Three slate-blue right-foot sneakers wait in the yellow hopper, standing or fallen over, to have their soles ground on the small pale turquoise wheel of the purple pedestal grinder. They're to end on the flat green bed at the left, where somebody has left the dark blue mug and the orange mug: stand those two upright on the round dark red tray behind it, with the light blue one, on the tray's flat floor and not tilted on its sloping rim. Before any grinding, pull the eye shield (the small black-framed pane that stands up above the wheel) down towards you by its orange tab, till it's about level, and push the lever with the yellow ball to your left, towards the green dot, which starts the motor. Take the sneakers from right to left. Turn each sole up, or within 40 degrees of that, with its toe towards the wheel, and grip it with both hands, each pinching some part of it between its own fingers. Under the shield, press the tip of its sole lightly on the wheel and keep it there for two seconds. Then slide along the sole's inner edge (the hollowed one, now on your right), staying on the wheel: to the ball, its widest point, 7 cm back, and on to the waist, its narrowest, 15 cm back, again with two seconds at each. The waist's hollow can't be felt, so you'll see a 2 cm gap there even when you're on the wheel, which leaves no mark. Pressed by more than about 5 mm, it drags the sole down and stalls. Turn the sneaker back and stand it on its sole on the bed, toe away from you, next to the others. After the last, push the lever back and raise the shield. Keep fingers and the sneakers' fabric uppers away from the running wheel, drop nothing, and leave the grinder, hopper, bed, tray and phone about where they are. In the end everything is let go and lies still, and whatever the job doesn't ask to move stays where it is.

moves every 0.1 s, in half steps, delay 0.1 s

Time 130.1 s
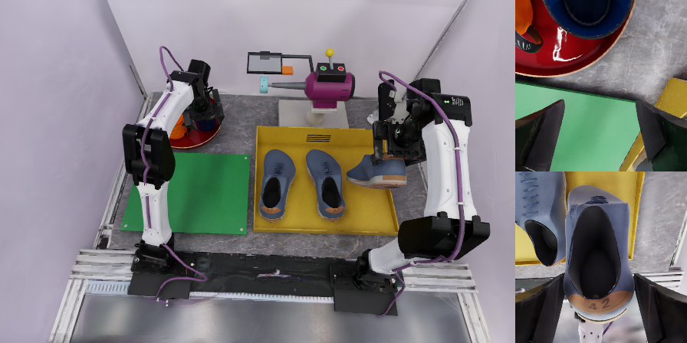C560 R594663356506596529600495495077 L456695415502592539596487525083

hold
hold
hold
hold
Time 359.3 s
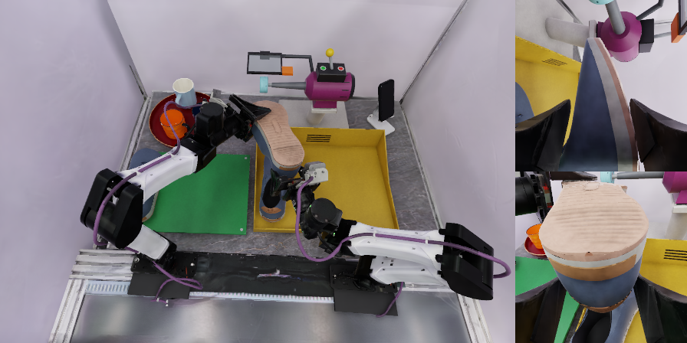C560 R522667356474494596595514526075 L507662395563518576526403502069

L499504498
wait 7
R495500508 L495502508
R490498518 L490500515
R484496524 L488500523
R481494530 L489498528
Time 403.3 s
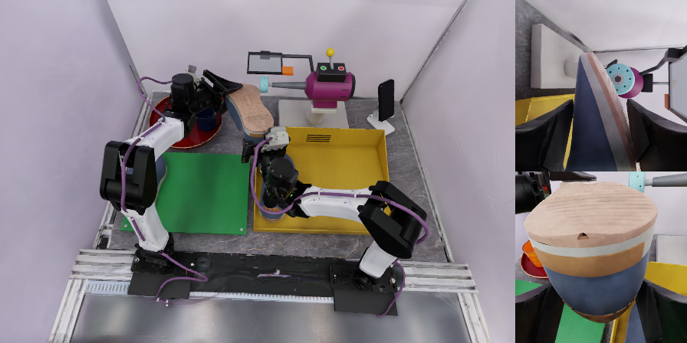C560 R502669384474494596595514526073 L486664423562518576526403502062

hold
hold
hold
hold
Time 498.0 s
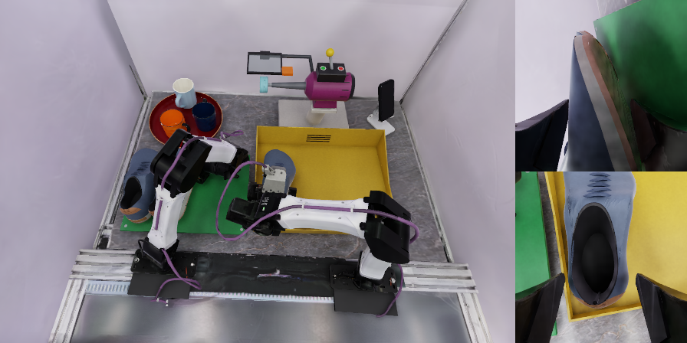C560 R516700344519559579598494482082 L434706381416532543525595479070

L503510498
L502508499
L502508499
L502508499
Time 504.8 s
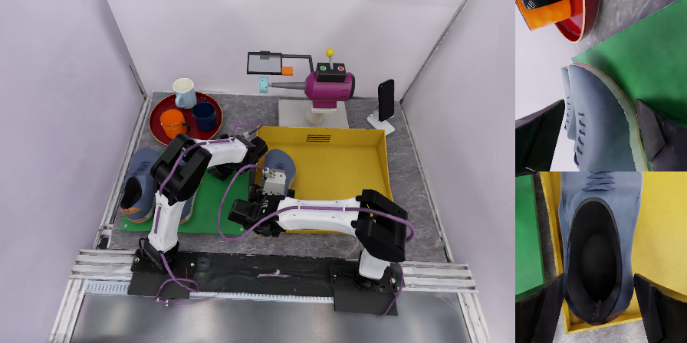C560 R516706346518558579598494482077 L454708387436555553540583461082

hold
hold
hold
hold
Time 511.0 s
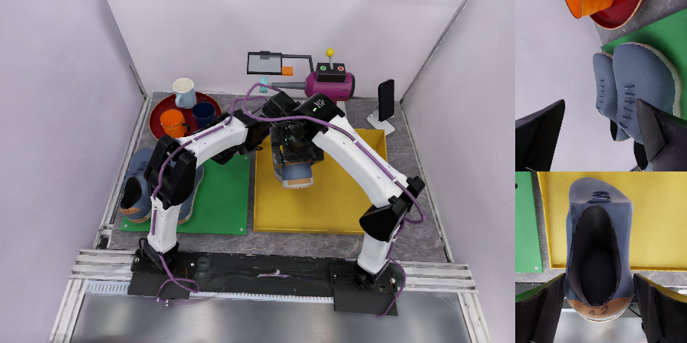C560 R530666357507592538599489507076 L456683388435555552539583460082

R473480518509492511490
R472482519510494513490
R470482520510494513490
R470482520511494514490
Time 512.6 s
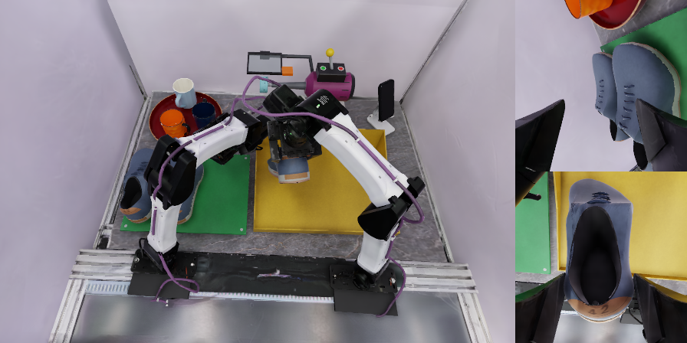C560 R527663360501591541599494511076 L456683388435556552540583460082

hold
hold
hold
hold
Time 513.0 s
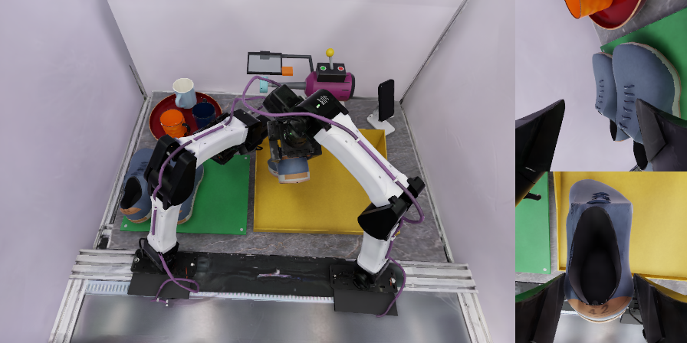C560 R527663360501591541599494511076 L456683388435556552540583460082

hold
hold
hold
hold
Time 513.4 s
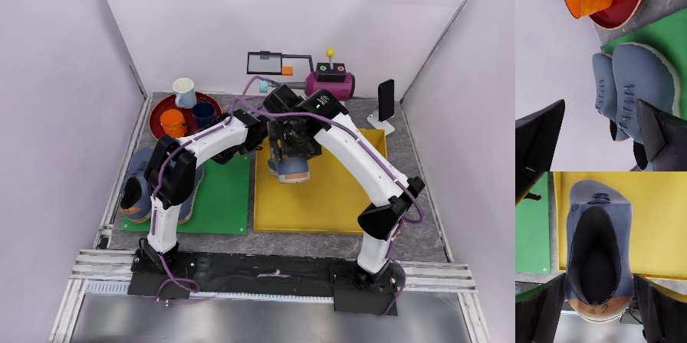C560 R527663360501591541599494511076 L456683388435556552540583460082

hold
hold
hold
hold
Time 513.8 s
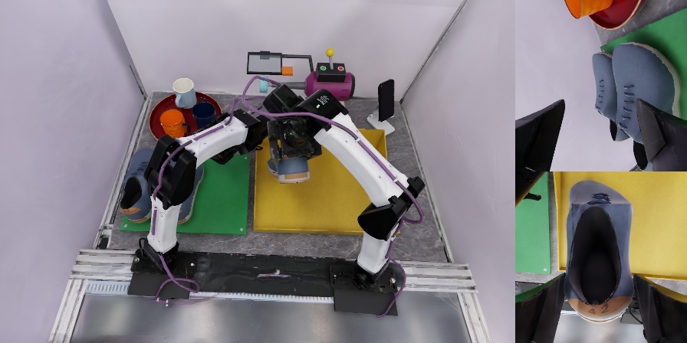C560 R527663360501591541599495511076 L456683388435556552540583460082

hold
hold
hold
hold
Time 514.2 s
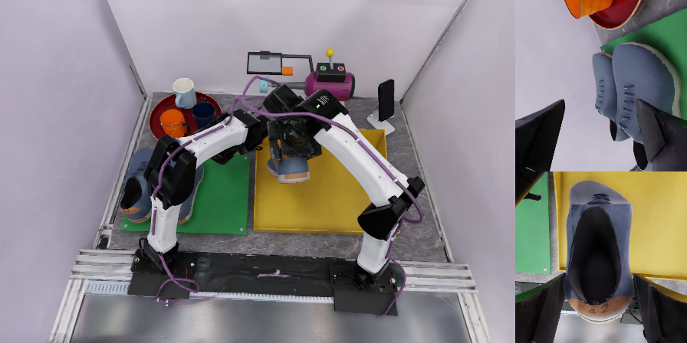C560 R527663360501591541599495511076 L456683388435556552540583460082

hold
hold
hold
hold
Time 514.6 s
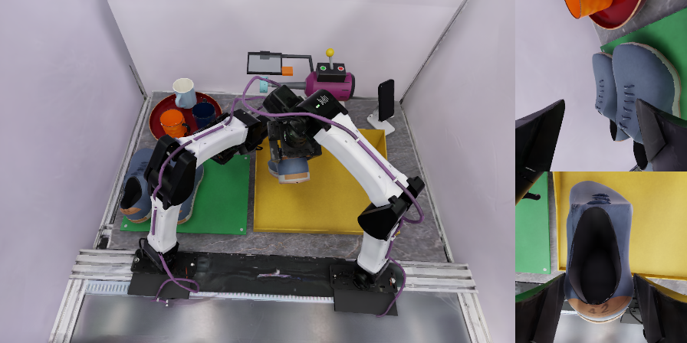C560 R527663359501591541599494511076 L456683388435556552540583460082

hold
hold
hold
R529498502498486489490 L501504497500498496500
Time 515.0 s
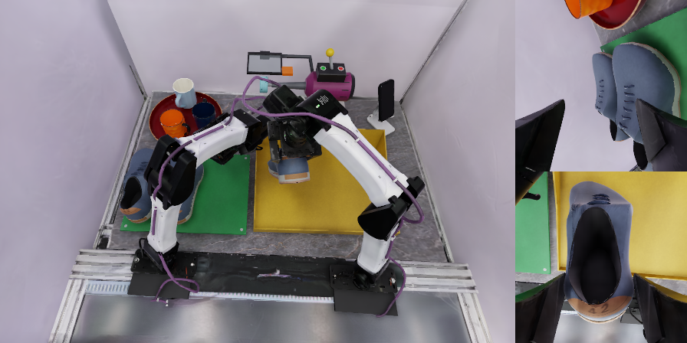C560 R527663359501591541599494511076 L456683388435556552540583460082

R556496504498474480490 L501510495499496494500
R578494503495462473490 L502514492498494489500
R597486503495454468490 L503516489497492488500
R601478498495450468490 L504518486497490488500
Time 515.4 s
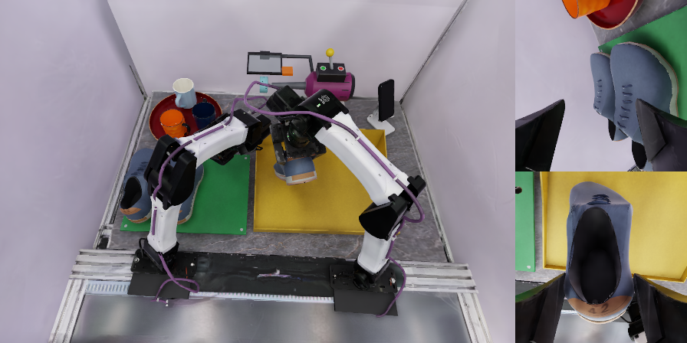C560 R533665360505592538597487520076 L456684388436557551541582460082

R599476495495446468490 L504520486496488486500
R597478491492444467490 L504520486496488486500
R594482491490442467490 L505522485496486486500
R592484490490442467490 L502526485496486486500
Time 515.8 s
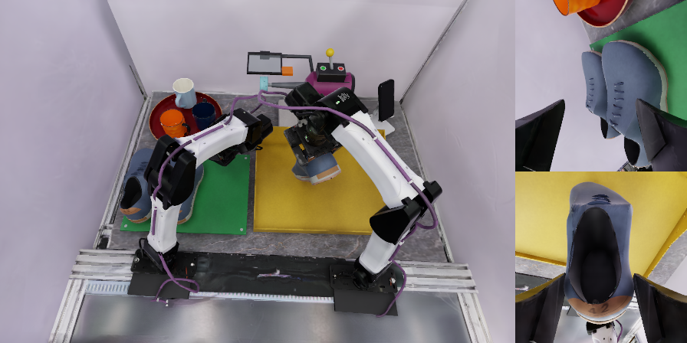C560 R547663361509593537588476540076 L457685386438561548547579461082

R588484487490442467490 L504528484495484487500
R582484486489442469490 L504530484494484485500
R580482485489440469490 L504530484494482485500
R573484487492440470490 L505530481493480483500
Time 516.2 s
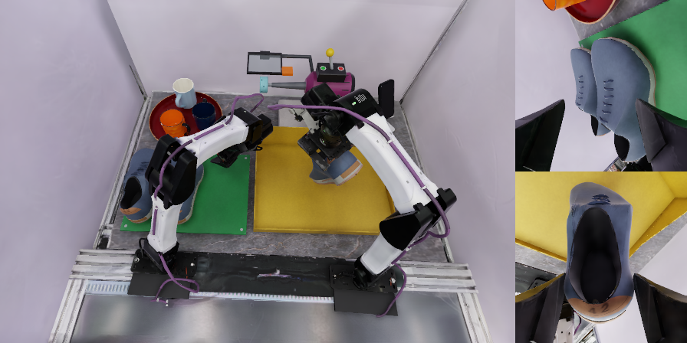C560 R559661360513593535573468561076 L458687384439566544554575462082

R568486485492440470490 L504530479492478482500
R554486485495438473490 L508532474491474480500
R542484489500438477490 L510534471487470478500
R517486490509442483490 L517536466485464474500
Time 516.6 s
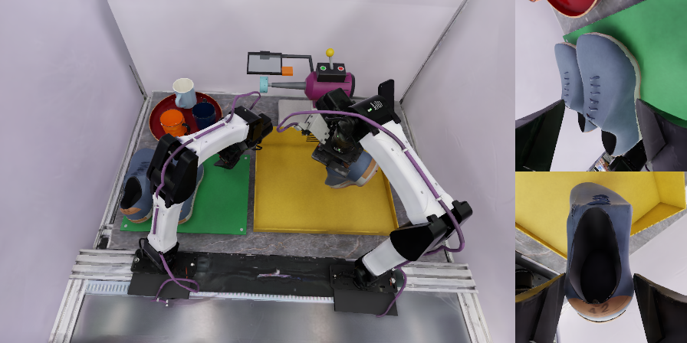C560 R568660357514593534551464578076 L460690382442572538563569465082

R498484492516444488490 L521538462483460471500
R468486493522452498490 L525538455482456469500
R446486495526456505490 L529538450479454468500
R437486496525462511490 L533536450476452468500
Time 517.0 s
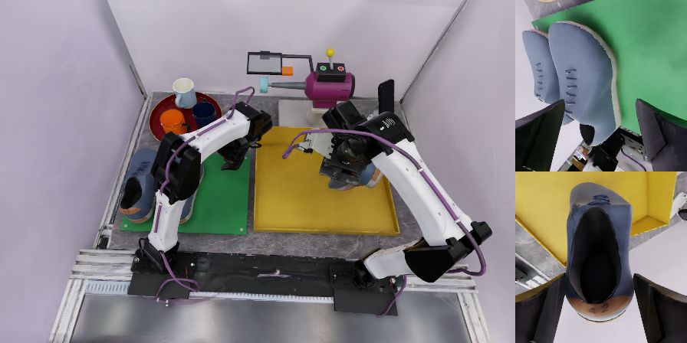C560 R568660353509591540529459586076 L464694378447581525577558473082

R436488494522466513490 L538534450476450468500
R450490490514464508490 L539534452474450469500
R459492485509460504490 L539532452474448469500
R473494481504454495490 L540528453473450470500
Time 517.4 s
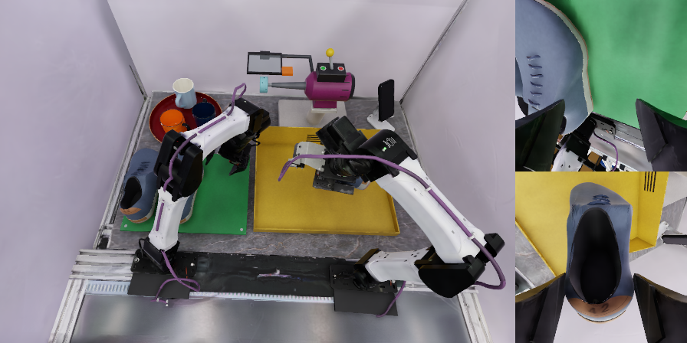C560 R560659349497588547517454587076 L469698373458590508589543485082

R482496478501450490490 L542526457474450471500
R485496474497446488490 L543522458474450471500
R489500469495444484490 L545522462472450472500
R483502464495444484490 L548518463470450473500
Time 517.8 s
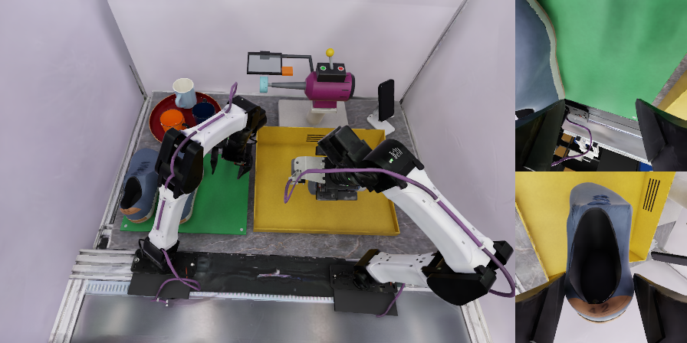C560 R558659345490589545497455589076 L475702368471595492596530501082

R477504458496444486490 L549516464469450474500
R465502456499448494490 L552510467468450473500
R455500455501452502490 L555506467468448473500
R443500459504458507490 L557500471466448474500
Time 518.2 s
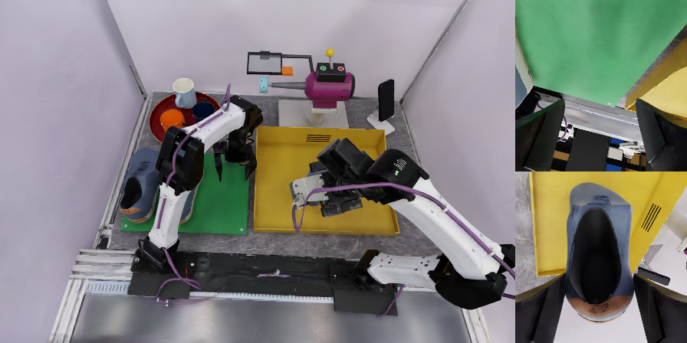C560 R555660339484590540473457586076 L481704364485596477596519519082

R434500463505464513490 L561498473466448474500
R427500471508466514490 L565496476464448475500
R423498480508470518490 L564492478464450475500
R436494494509480515490 L551492484470460481500
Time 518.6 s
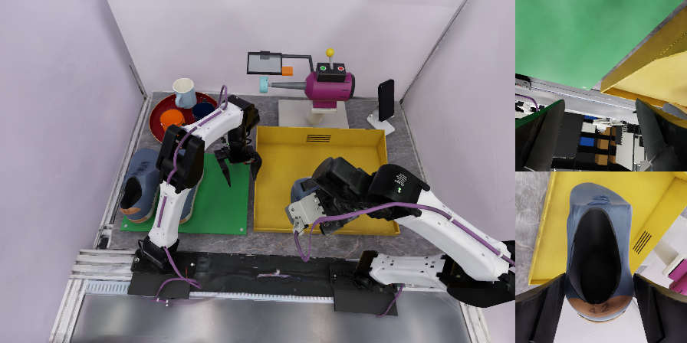C560 R547661331475590536457456579076 L489704361502593464592512537082

R441492502511482514490 L548492488470462481500
R444490508512480512490 L546492491473464481500
R445494509512480509490 L546492491473466481500
R453492511511482507490 L536494495477472485500
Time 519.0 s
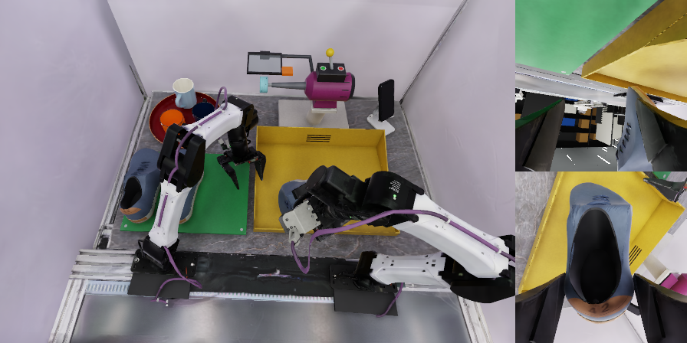C560 R541662329469588535452454575076 L495702360515589457586510549082

R457492514510482506490 L532498495478476487500
R459492517511482503490 L528500497479478489500
R457496518510480501490 L528500497478476487500
R457496518512478500490 L528498500480476486500
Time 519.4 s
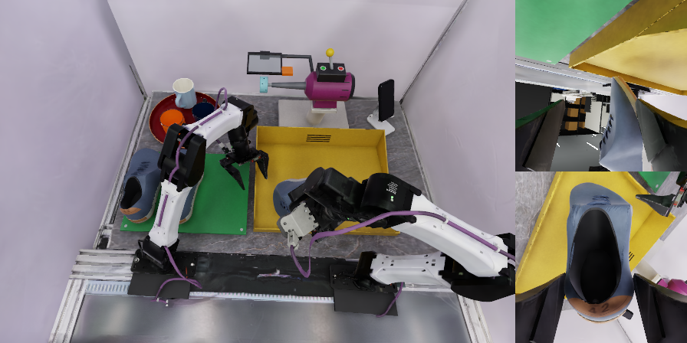C560 R539662330466587535448452571076 L499701359522585453582509556082

R456496517512478500490 L528498500480476486500
R458496516511480503490 L524498497479478489500
R462494513509484504490 L518502494481484491500
R466494513508488505490 L512504493483488494500
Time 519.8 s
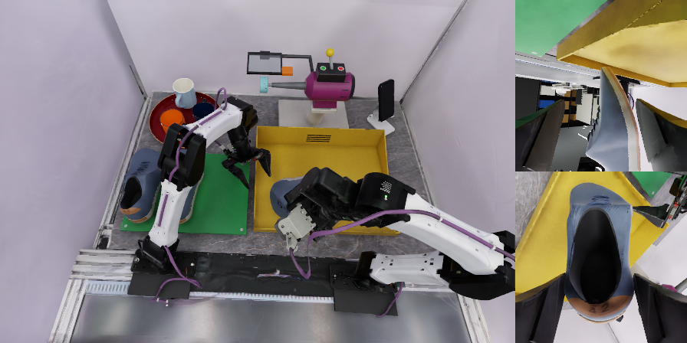C560 R536662331466587535442452566076 L502700360529583452578508561082

R469492511508490505490 L508508493485490495500
R471492510506490506490 L504508495486490496500
R471492510506492506490 L503506494488492495500
R471492510506492506490 L503508494488492495500
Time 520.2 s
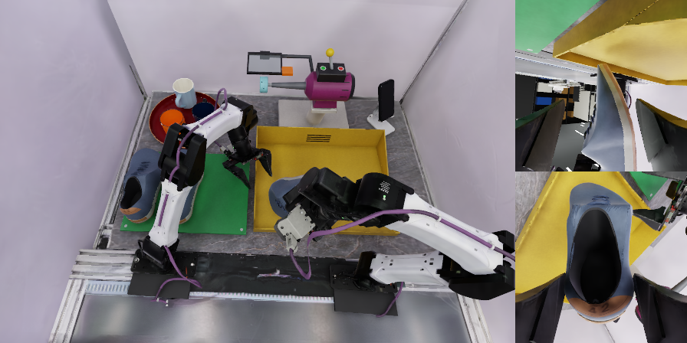C560 R536662331466587535441451564076 L503700360531581451577508563082

R475494508506494506490 L501508495489494497500
R481494507503496505490 L503504498492494498500
R490494503 L502502499
R497498502
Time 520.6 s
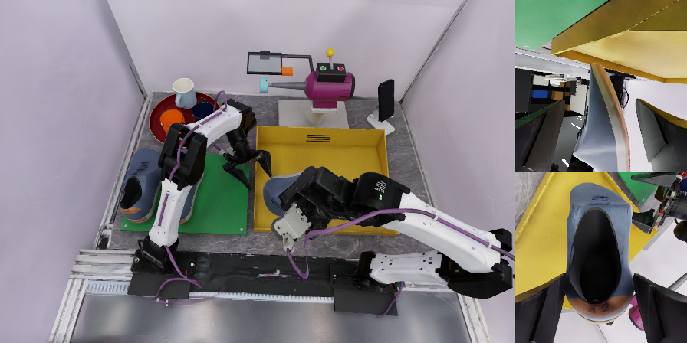C560 R532662332463586536440449561076 L503701359534579448576510565082

hold
hold
hold
hold
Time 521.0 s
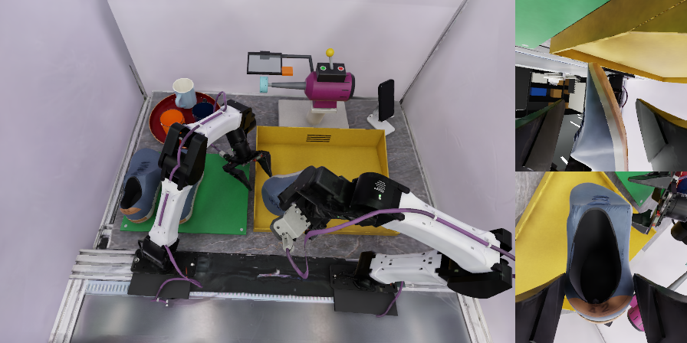C560 R532662332462586536440448561076 L504701359534578448575511565082

hold
hold
hold
hold
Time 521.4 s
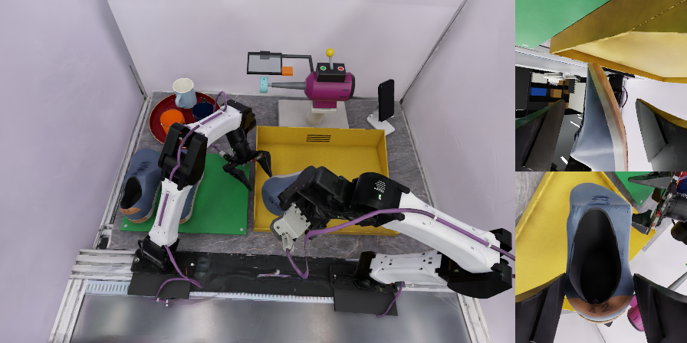C560 R532662332462586535440448561076 L504701359534578448575511565082

hold
hold
hold
hold
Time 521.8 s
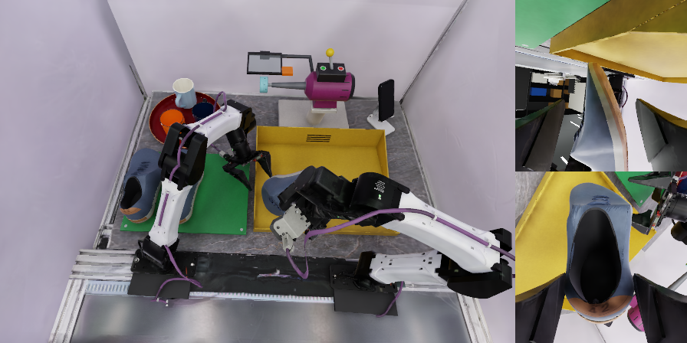C560 R532662332462586535440448561076 L504701359534578448575511565082

hold
hold
hold
hold
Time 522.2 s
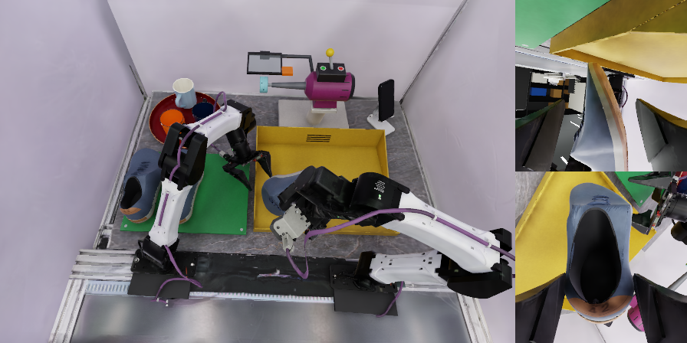C560 R532662332462586535440448561076 L504701359534578448575511565082

hold
hold
hold
hold
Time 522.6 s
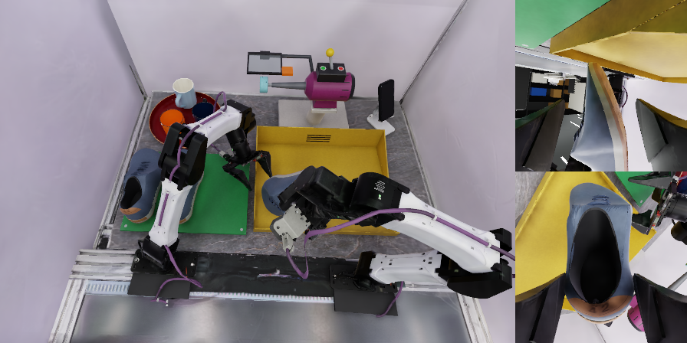C560 R532662332462586535440448561076 L504701359534578448575511565082

hold
hold
hold
hold
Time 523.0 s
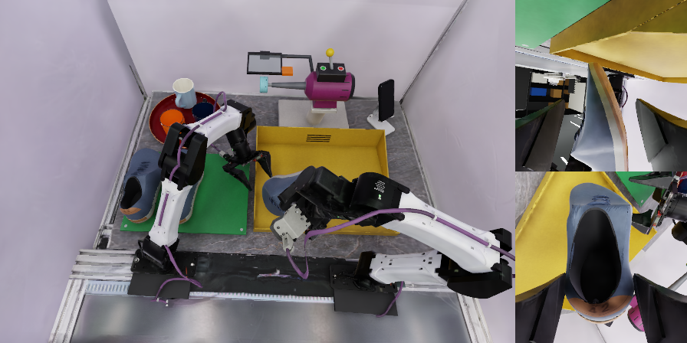C560 R532662332463586535440449561076 L504701359534578448575511565082

hold
hold
hold
hold
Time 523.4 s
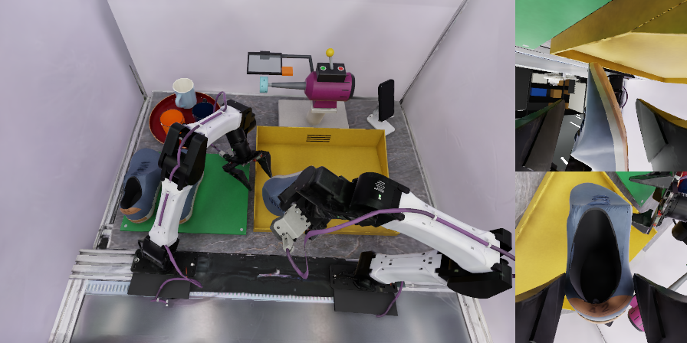C560 R532662332463586535440449561076 L503701359534578448575511565082

hold
hold
hold
hold
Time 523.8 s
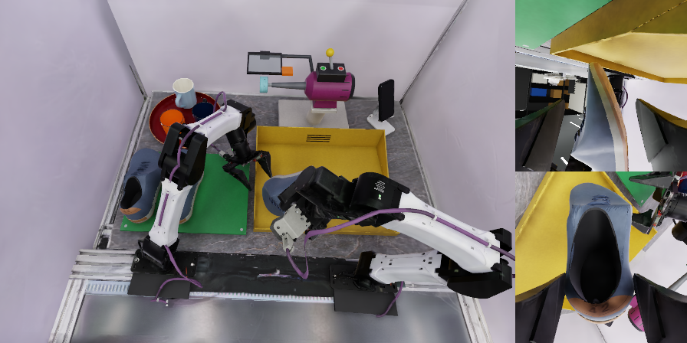C560 R532662332463586535440449561076 L503701359534578448575511565082

hold
L511494487
L521488473501500497500
L536484458
L548484451
L558486449
L555492456
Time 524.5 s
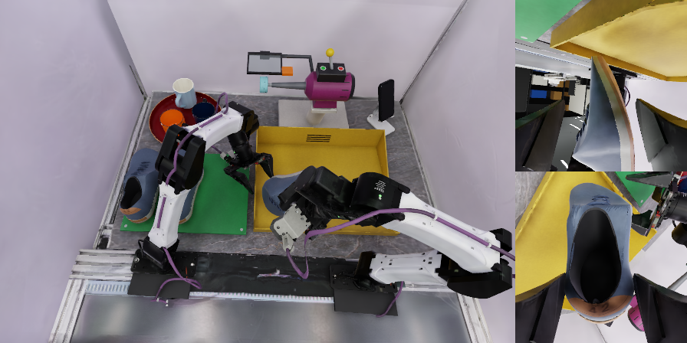C560 R532662332462586535440448561076 L506698354533579449576510565082

L548496467497496495500
L542496473497494495500
L536496479499494494500
L534494480499496494500
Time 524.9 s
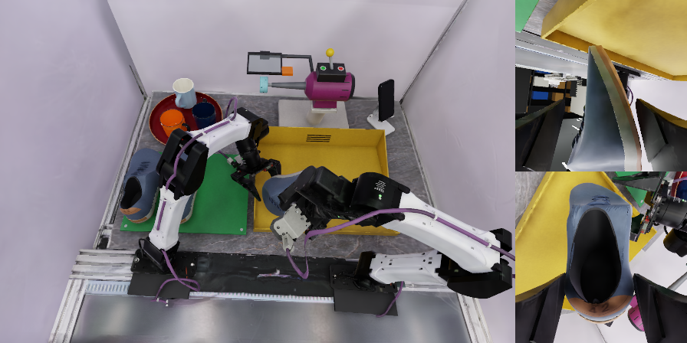C560 R532662332462586535440448561076 L511698348532580449576510564082

L531494482499498494500
L533494481496498493500
L530496480494498494500
L529496478494498494500
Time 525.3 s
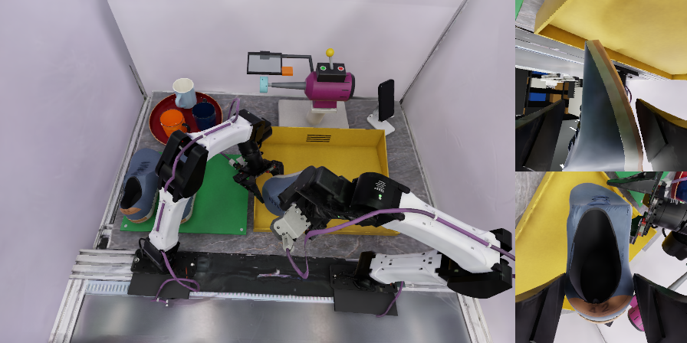C560 R532662332462586535440448561076 L513697346533580450575509565082

L527496482496498493500
L523494484496498493500
L520494491496498493500
L517496493497498495500
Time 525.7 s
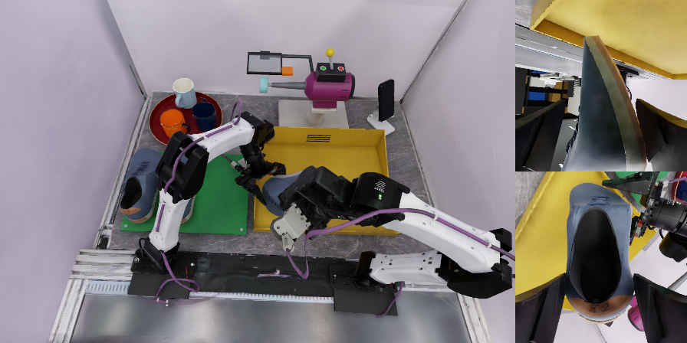C560 R532662332462586535440448561076 L515697345533580450575510566082

L517498493497500495500
L517498493497500495500
L514498492497500495500
L510498494498500497460
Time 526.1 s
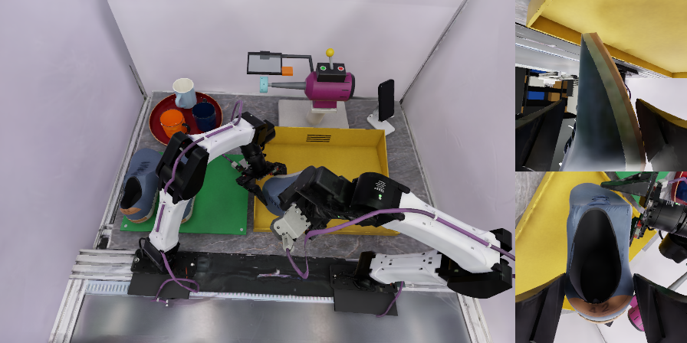C560 R532662332462586535440448561076 L516697344534579450575509566082

L505500497498500497460
L502502499497500499460
L500502500499502498460
L500500500499502498460
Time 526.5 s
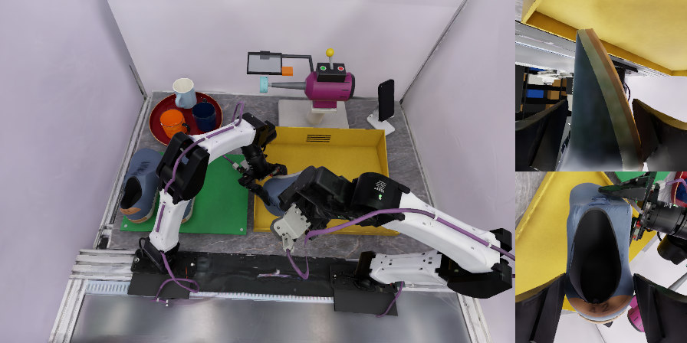C560 R532662332462586535440449561076 L517697344535579449574509566074

L500500500499502498460
hold
hold
hold
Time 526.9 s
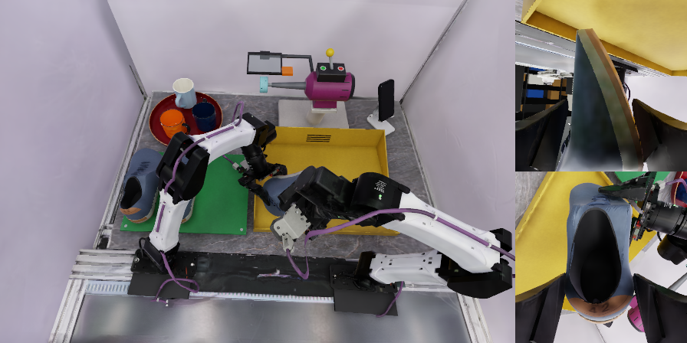C560 R532662332462586535440449561076 L517697344535579449574509566074

hold
hold
hold
hold
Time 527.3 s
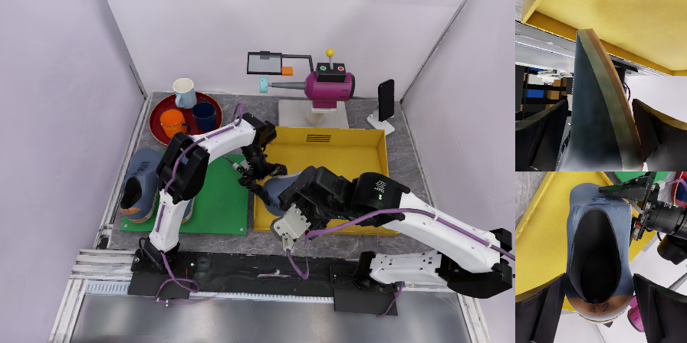C560 R532662332462586535440449561076 L517697344535579449574509566074

hold
hold
hold
hold
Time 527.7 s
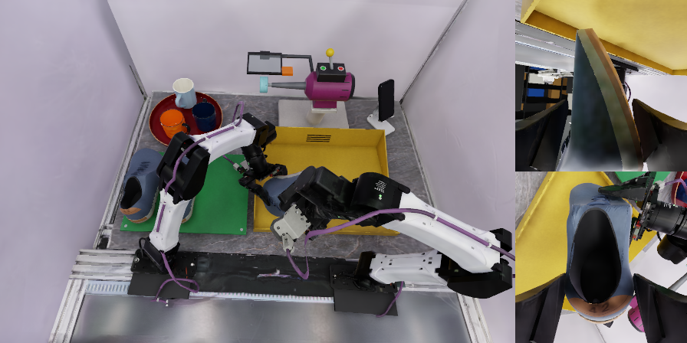C560 R532662332462586535440449561076 L517697344536578449575509566074

hold
hold
hold
hold
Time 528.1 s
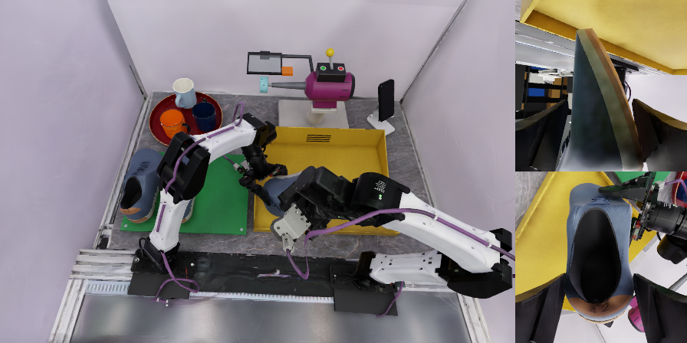C560 R532662332462586535440449561076 L517697344536578449575509566074

hold
hold
hold
hold
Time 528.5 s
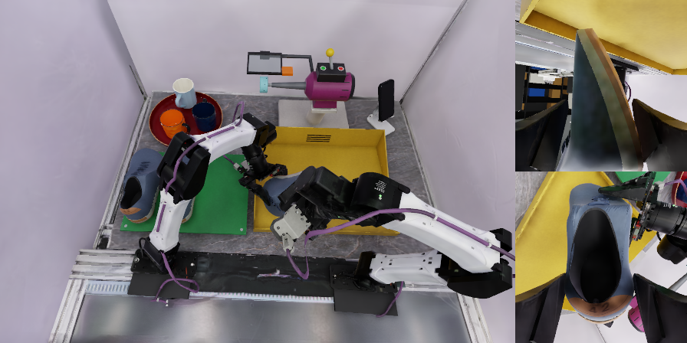C560 R532662332462586535440449561076 L517697344536578449575509566074

hold
hold
hold
hold
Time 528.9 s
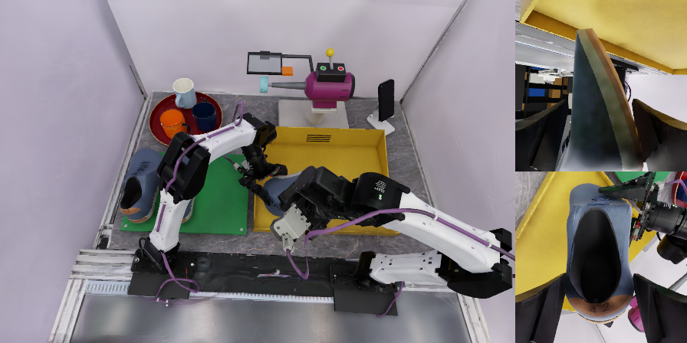C560 R532662332462586535440449561076 L517697344536578449575509566074

hold
hold
hold
hold
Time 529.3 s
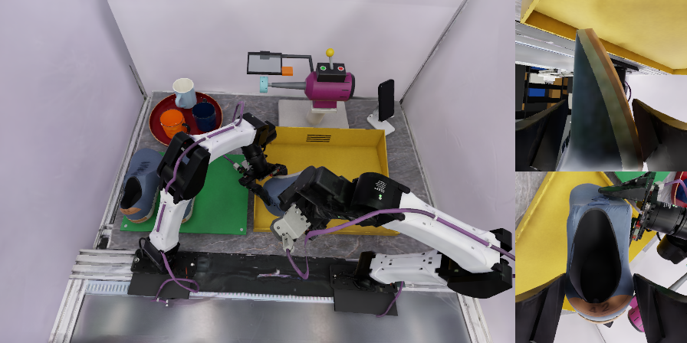C560 R532662332462586535440449561076 L517697344536578449575509566074

hold
hold
hold
hold
